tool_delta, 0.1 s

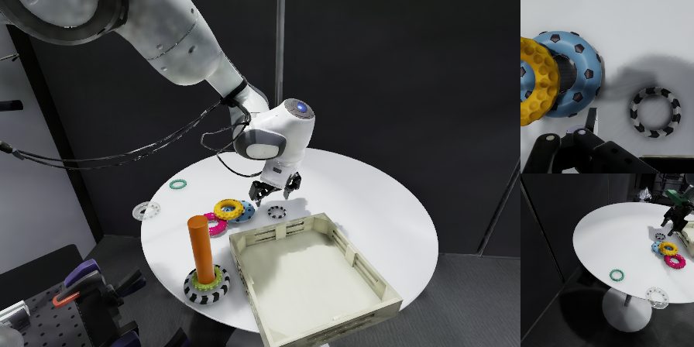R 31 482 678, -14 93 34, 92 0 40, 88. Camera 536, 0 49 87, 100 0 0

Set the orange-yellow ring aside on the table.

R496450480501502499500
